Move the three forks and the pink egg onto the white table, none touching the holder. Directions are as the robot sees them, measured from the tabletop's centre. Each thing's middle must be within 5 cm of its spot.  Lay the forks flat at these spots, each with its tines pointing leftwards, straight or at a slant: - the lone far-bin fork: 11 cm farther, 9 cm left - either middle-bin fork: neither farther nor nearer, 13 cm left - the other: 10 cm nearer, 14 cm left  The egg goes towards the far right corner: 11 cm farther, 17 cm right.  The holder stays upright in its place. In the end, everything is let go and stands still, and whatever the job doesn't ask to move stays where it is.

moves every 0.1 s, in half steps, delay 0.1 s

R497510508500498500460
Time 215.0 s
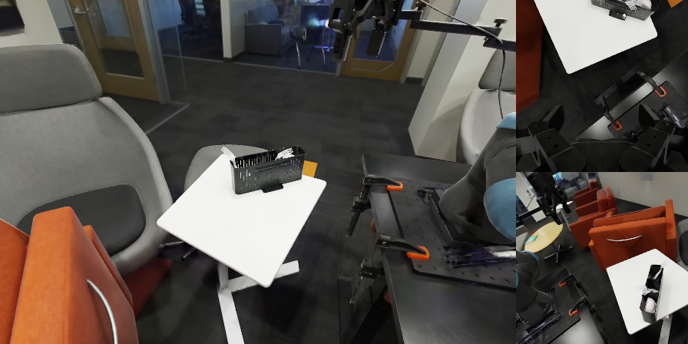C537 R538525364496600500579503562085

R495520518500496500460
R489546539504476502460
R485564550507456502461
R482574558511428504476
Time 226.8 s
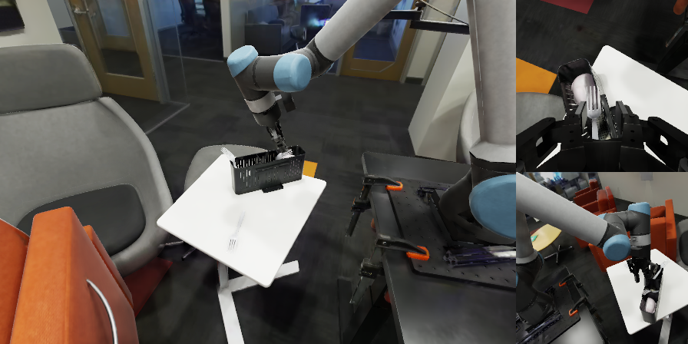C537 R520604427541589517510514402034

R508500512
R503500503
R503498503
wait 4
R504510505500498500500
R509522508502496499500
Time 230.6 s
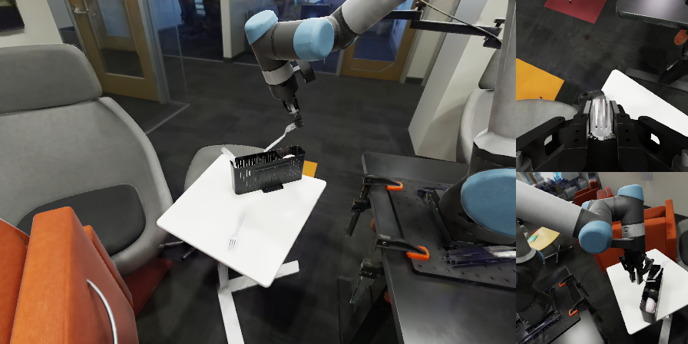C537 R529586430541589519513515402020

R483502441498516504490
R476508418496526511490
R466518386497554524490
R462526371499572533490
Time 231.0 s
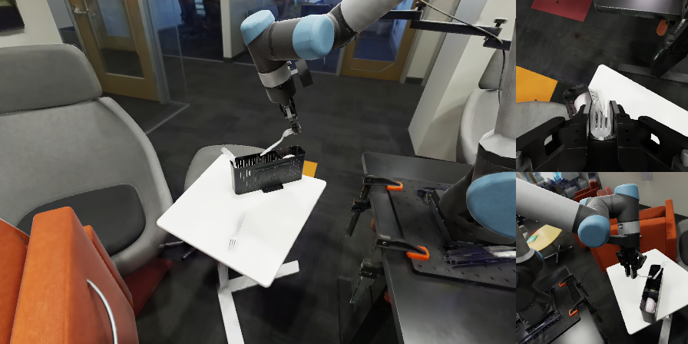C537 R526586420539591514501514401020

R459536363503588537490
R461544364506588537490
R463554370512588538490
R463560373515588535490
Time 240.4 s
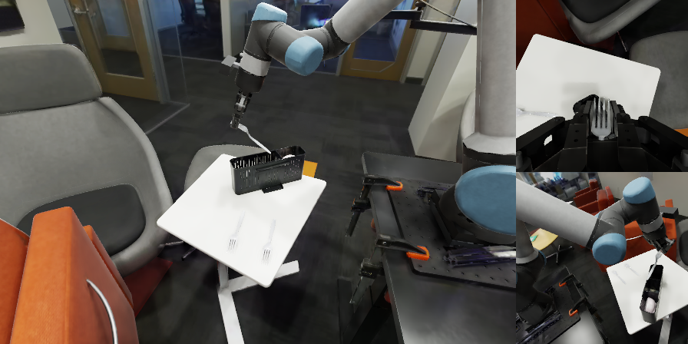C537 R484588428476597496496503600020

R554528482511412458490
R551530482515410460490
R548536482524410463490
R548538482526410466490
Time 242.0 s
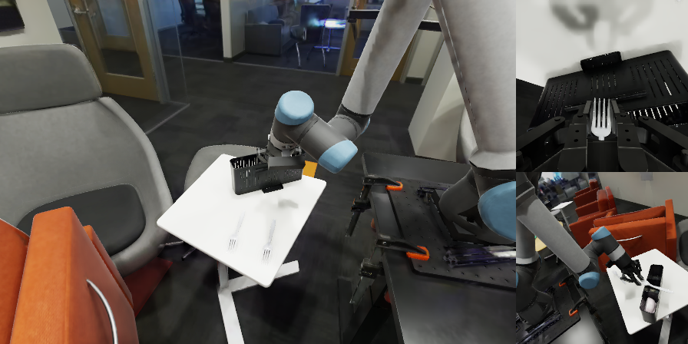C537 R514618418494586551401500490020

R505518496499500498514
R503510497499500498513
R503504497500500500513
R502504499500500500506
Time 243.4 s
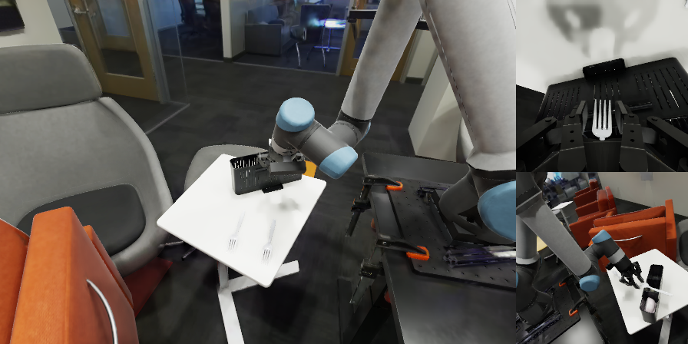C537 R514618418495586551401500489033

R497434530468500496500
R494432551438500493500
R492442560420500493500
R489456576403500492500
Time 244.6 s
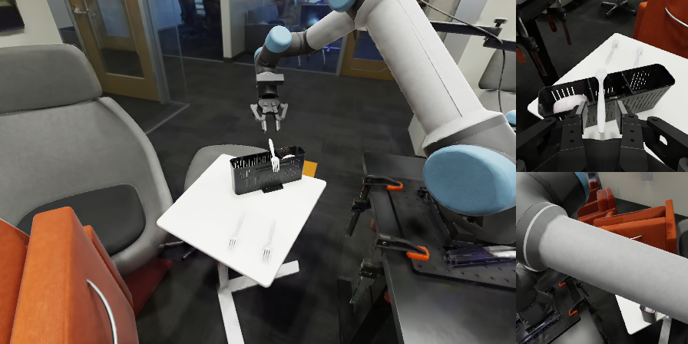C537 R510605454510554417401500489033

R497538524485500498500
R498524504
R500510503
hold
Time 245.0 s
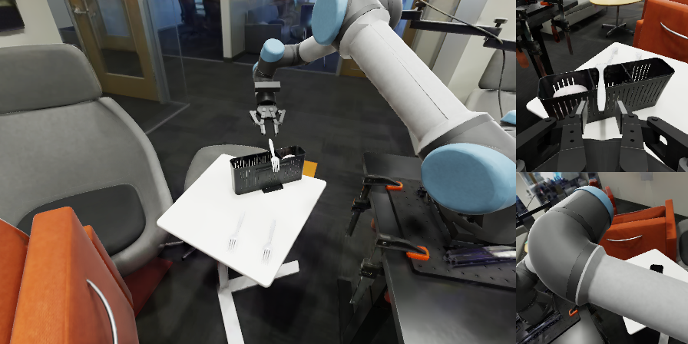C537 R510610457510548413401501489033

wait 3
R501502489
R503508476498500501500
R504518456
R505524445
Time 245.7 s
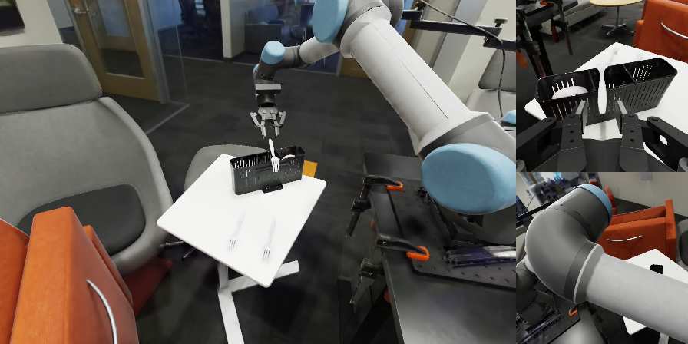C537 R511612453510548413401500489033

R502520451
R500514463
R498504483500500500467
R498498491500500500467
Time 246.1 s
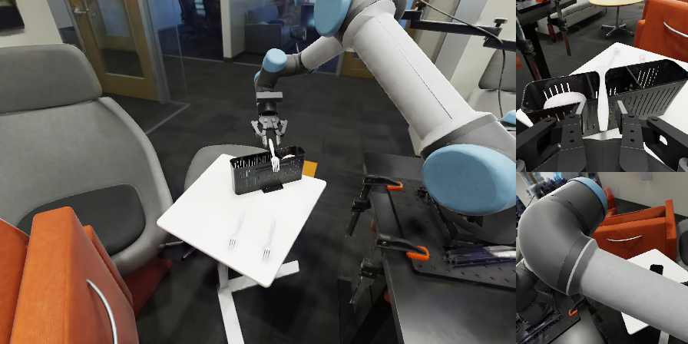C537 R512616446510547413401500489031

R496494498500500500469
R496494498501500502485
R497496500501500502489
R497496500500500500489
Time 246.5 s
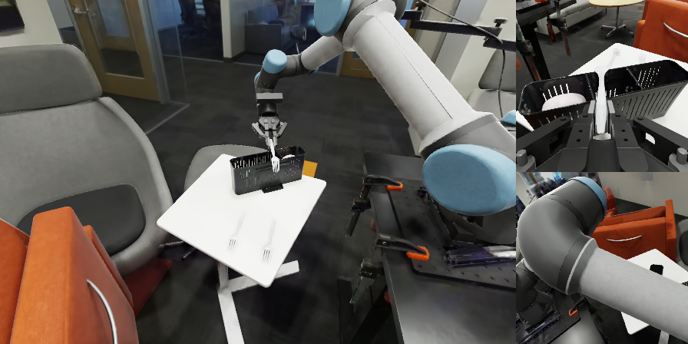C537 R511616446509548413401500489012

R497496500500500500489
hold
hold
hold
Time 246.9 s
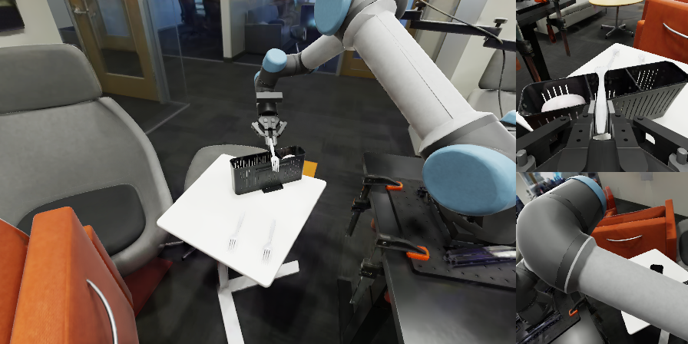C537 R511616446509548413401500489012

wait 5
R502488499
R502474499
R503448497506508500490
R505430496513514502490
R509426495534538499490
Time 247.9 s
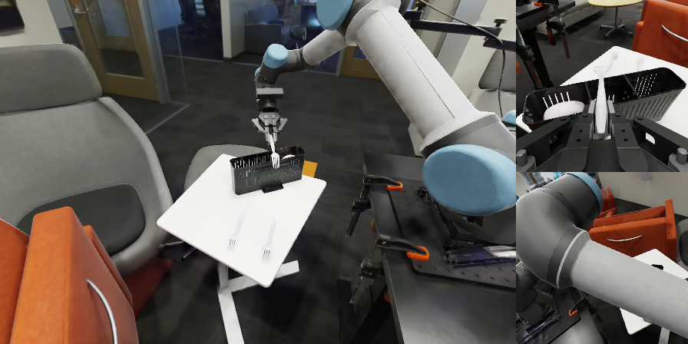C537 R511608445506550414400500493012

R510436496551556498490
R516438494566576487490
R519434494569582482490
R526434490570586471490
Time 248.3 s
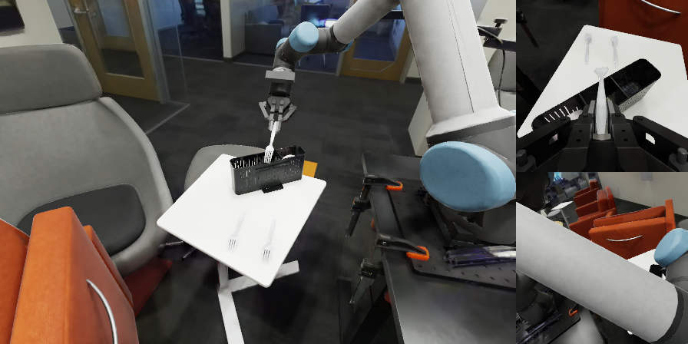C537 R513597443480578441406501533012

R530436489566586463490
R536442484560584453490
R541444480553584448490
R541458477540572449490
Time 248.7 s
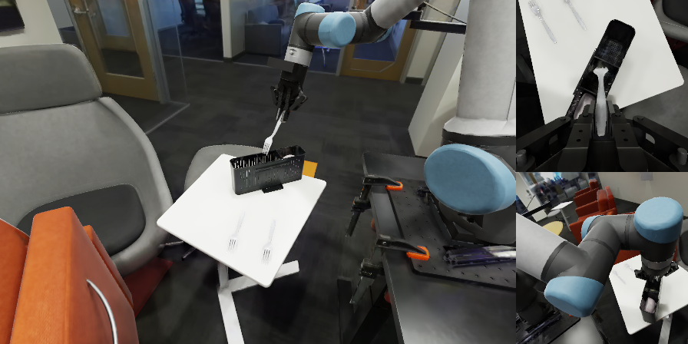C537 R518587441482597482431501573011

R541468477530560455490
R537488478516536470490
R533498479510522484490
R521504487502508493490
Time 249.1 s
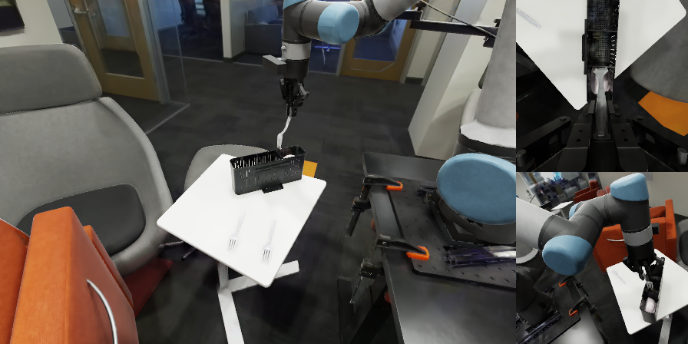C537 R526582437505600502460500592011

R509502495
R502500499
hold
hold
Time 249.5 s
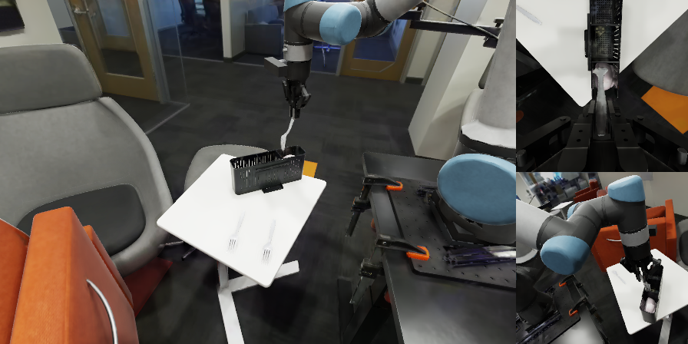C537 R527582436507600502462500592011

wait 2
R503510500500504500490
R503520500500506500490
R501540502
R498554501
R497566500502502499490
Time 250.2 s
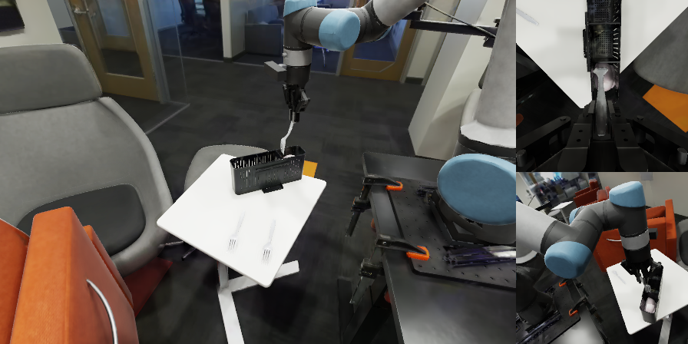C537 R527588436507600502464500593011

R496570495
R493562495503502495490
R493552495502500493490
R486542493507500481490
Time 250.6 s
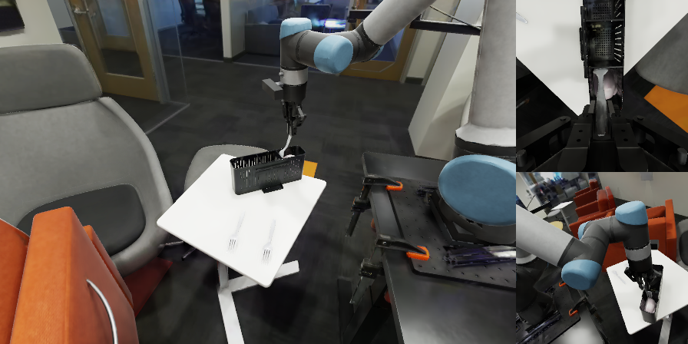C537 R526599435509599504465500594011

R479540492510500472490
R476534491512500468490
R478528493512500471490
R478522490513500470490
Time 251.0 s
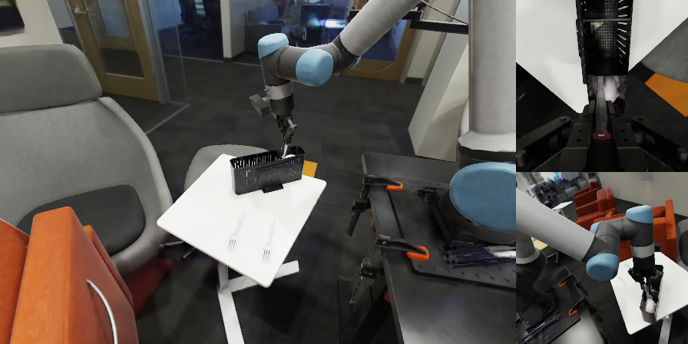C537 R522605434526596510465500594011

R475522490515500466490
R475518490514500464490
R478516493513500467490
R481506493510500472490
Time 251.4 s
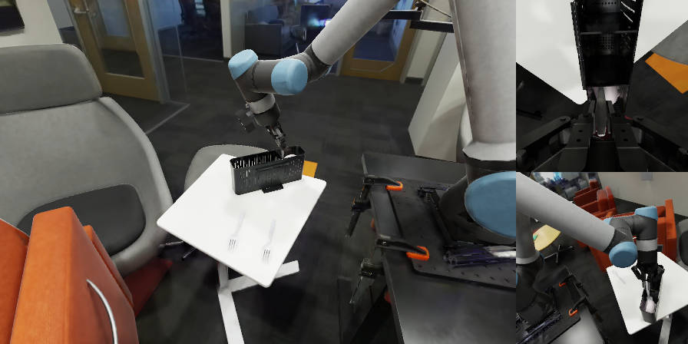C537 R519608432544588518465499594011

R485502495510500475490
R485486495509500476490
R485476495510500478490
R486468493510500478490
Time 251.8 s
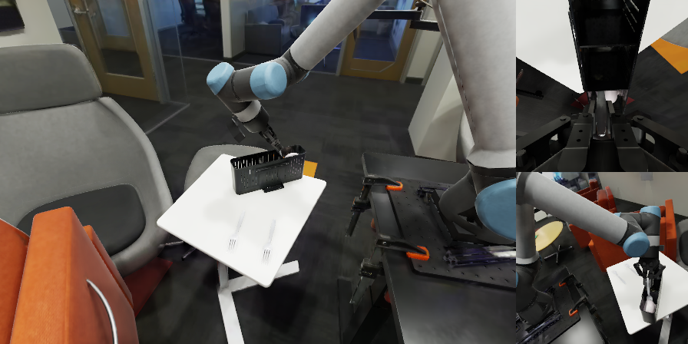C537 R515606431559578524465498593011

R488470495509500476490
R489480496508500479490
R490488498507500483490
R493498498505500490490
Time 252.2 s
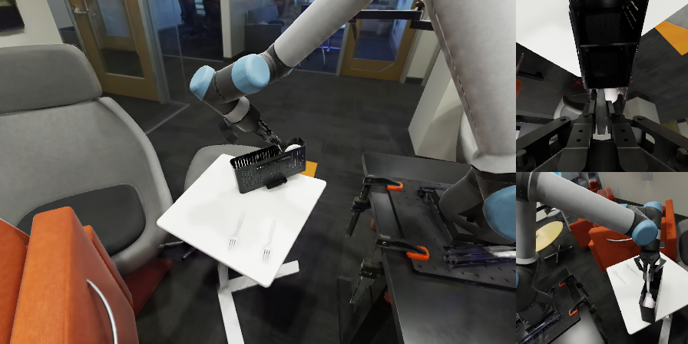C537 R513601430568568527464498593011

hold
hold
hold
hold
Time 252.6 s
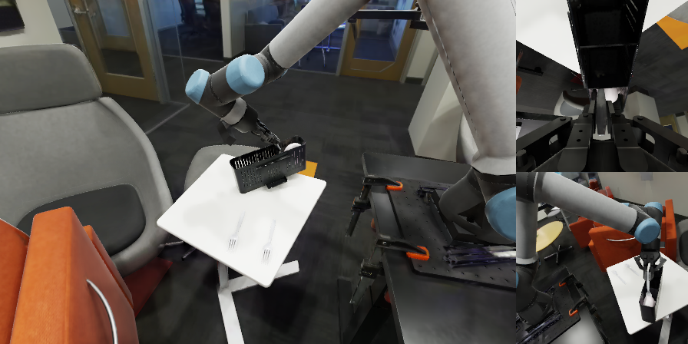C537 R513601430569567528464498593011

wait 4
R500510500
R500520500498500504490
R504530502
R510532502
R511530504
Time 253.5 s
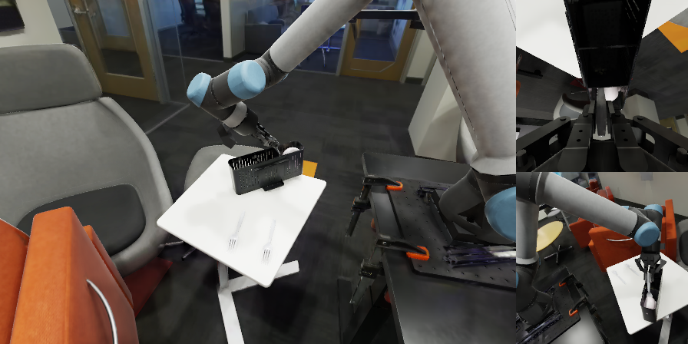C537 R513606430568568528464498593011

R510526502502500496490
R505516503
R504508502
hold
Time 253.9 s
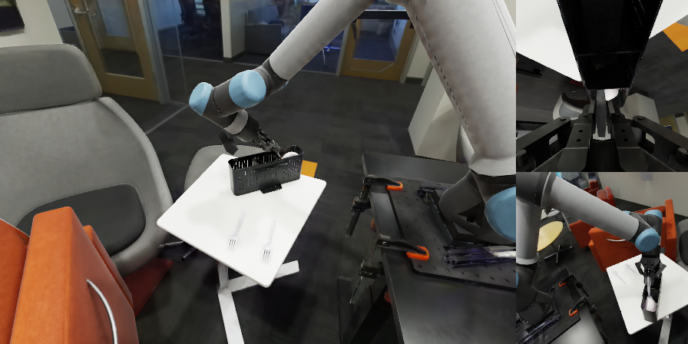C537 R514609431569566529464498593011

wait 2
R500492500498500501490
R500486500498498501490
R499478498498496501490
R497476500498494501490
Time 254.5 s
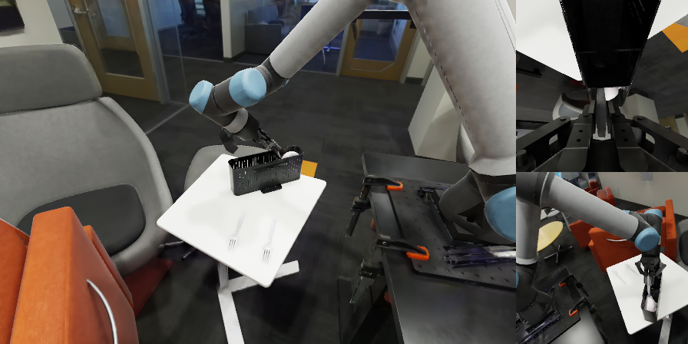C537 R514608431569567528463498593011

R497482500
R497490500
R497494500
R497494500
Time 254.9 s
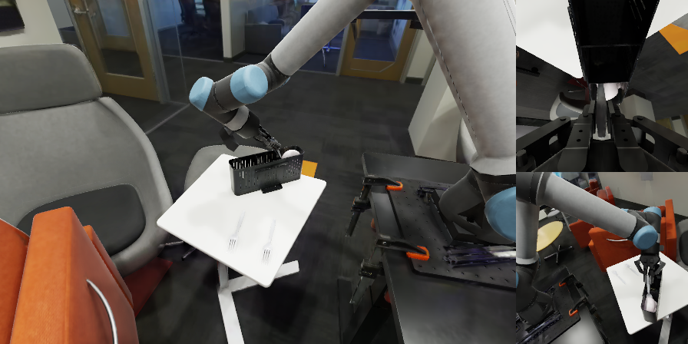C537 R514606430568567529461499592011

R497494500
R497494500
R498496501
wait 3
R499500498502500496490
R497502500502500493490
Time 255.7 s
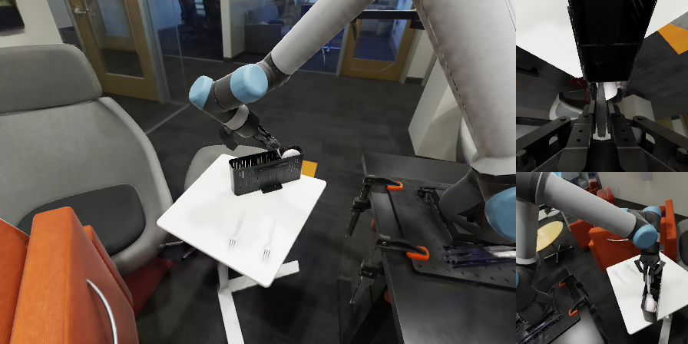C537 R514605430568567530461499592011

R496504498505500490490
R496506498505500490490
R495508497505500488490
R496510498505500488490
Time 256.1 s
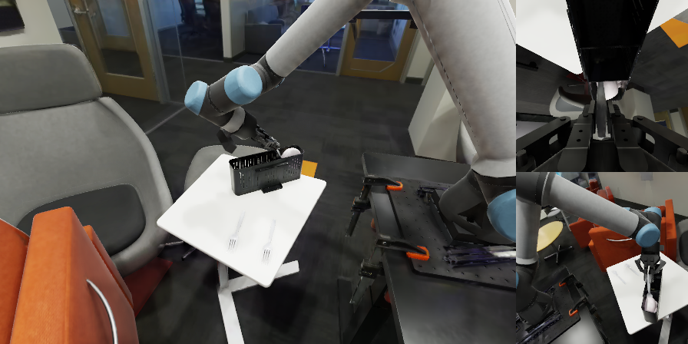C537 R513605430572562532461498592011

R497512497505500488490
R499512498505500488490
R497512497504500489490
R500512497504500489490
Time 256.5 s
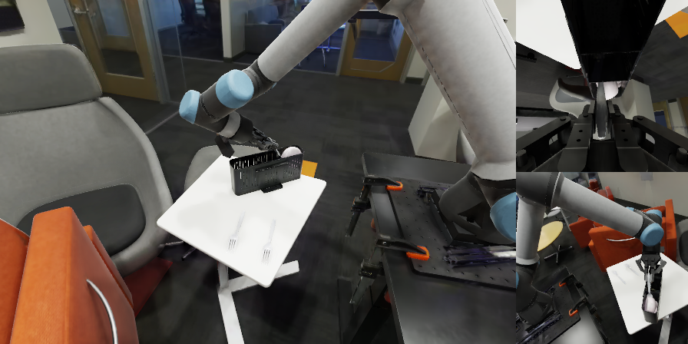C537 R512606430576556534461497592011

R502512496502500493490
R503510497
R503510497
R503510497
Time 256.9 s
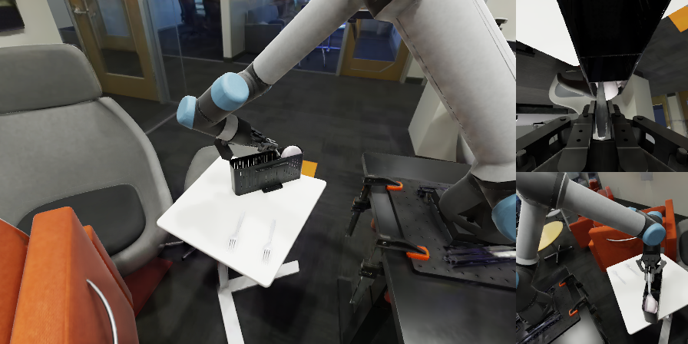C537 R512606430577553535460497592011

R503510497
R503510497
R503510497
R503510497
R503510497
R503510497
R503510497
R503510497
R503510497
R500500497
R497492497499498498490
R496484495500498494490
R495480497502498490490
R497486497503500492490
hold
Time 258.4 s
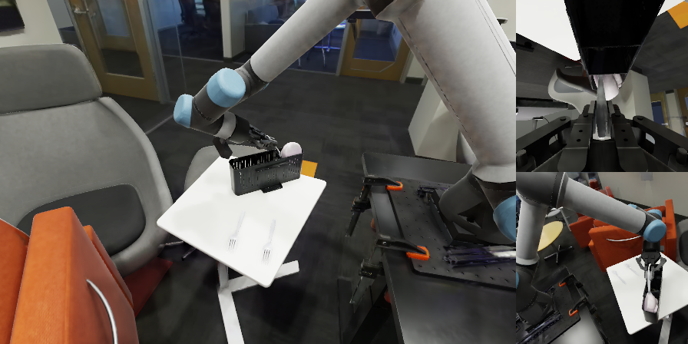C537 R511602430579550536459498591011

R502506499
R500506500
R500504500
R500504500
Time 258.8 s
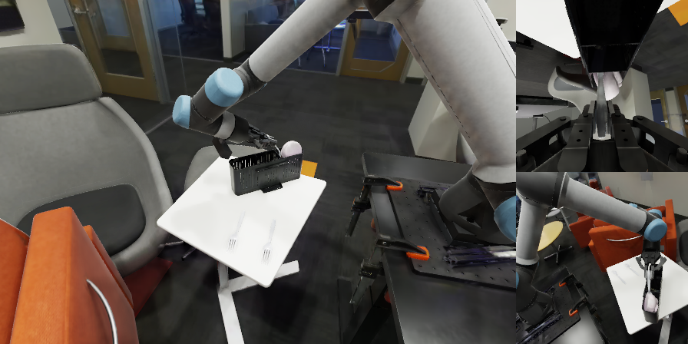C537 R511602430579549536460498591011

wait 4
R500494500500500494490
R497486500504500489490
R492488499510498481490
R486494496511498477490
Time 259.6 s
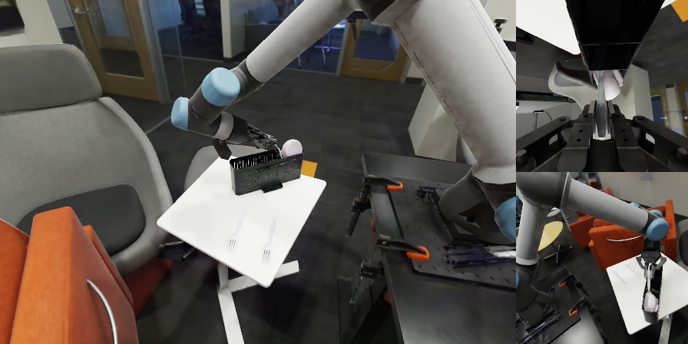C537 R510601430582544537459498591011

R483502493512500474490
R485502492512500474490
R486502493510500478490
R486500493510500481490
